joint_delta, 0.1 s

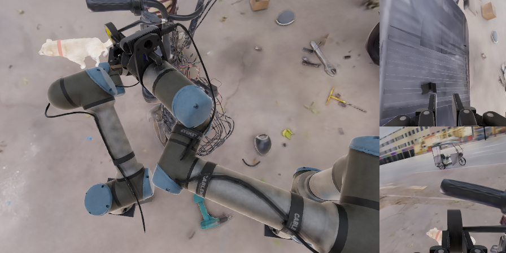R joints -15 -99 -89 -4 65 16, 431 243 1072, 66 73 -18, 70 -69 -19, 18. L joints -63 -151 -88 -14 46 -4, 791 419 379, 52 -53 -67, 20 -69 70, 22. Camera 89 -11 1489, 29 9 -95, 12 -99 -6

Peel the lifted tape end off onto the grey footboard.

R483501493509516496482 L500500500500500500501
